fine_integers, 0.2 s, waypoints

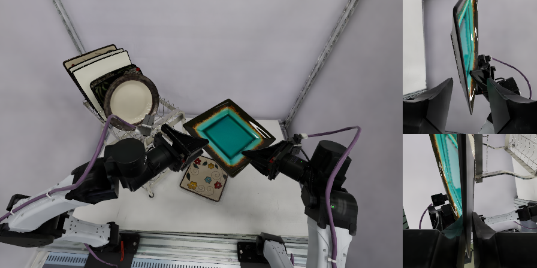R 189 -176 447, 65 73 -21, -19 -11 -97, 7. L 179 -37 485, 77 -62 -14, -4 -27 96, 50. Camera -99 -57 874, 64 3 -77, 6 -100 1
18904,-17613,44652,-16666,7008,-4668,691,17915,-3736,48497,16950,5695,8314,4964

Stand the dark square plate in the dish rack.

22621,-19189,44321,-16545,7905,-6067,0,18270,-3487,47070,17498,5888,8729,4960
